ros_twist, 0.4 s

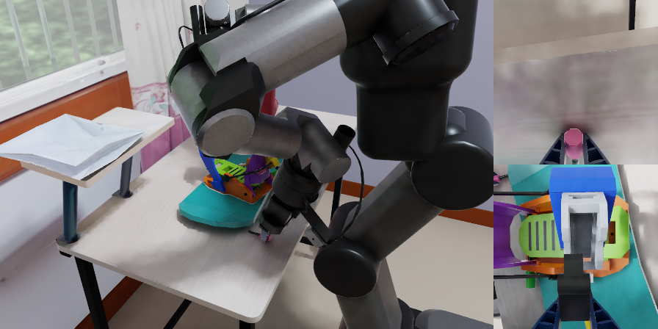R 385 -90 161, -32 40 -86, 88 -21 -42, 19. L 184 151 14, 34 -10 -94, 15 99 -5, 11. Camera -64 816 601, 35 -79 -50, -91 -41 0

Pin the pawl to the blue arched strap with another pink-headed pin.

right_twist: {linear: {x: 0.000, y: -0.003, z: -0.035}, angular: {x: 0.00, y: 0.00, z: 0.00}}
right_gripper: {position: 0.000}
left_twist: {linear: {x: 0.010, y: -0.008, z: 0.049}, angular: {x: -0.09, y: 0.06, z: 0.06}}
left_gripper: {position: 0.000}
